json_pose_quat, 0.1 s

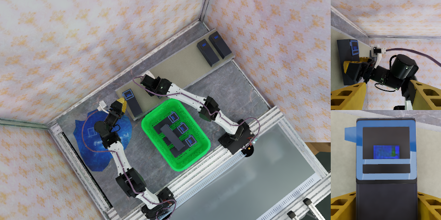R 524 -123 83, 37 -3 -93, 3 -100 4, 55. L 536 66 222, 33 -94 -5, 3 -4 100, 51. Camera 241 35 1424, 10 -9 -99, -66 -75 0
{"right": {"position": [0.524, -0.123, 0.083], "rotation": [0.018, 0.982, 0.016, 0.187], "gripper": 0.055}, "left": {"position": [0.536, 0.066, 0.222], "rotation": [0.681, 0.713, 0.124, 0.111], "gripper": 0.051}}

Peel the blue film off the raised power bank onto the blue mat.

{"right": {"position": [0.522, -0.124, 0.117], "rotation": [0.006, 0.978, 0.029, 0.207], "gripper": 0.013}, "left": {"position": [0.541, 0.061, 0.223], "rotation": [0.681, 0.712, 0.130, 0.109], "gripper": 0.052}}
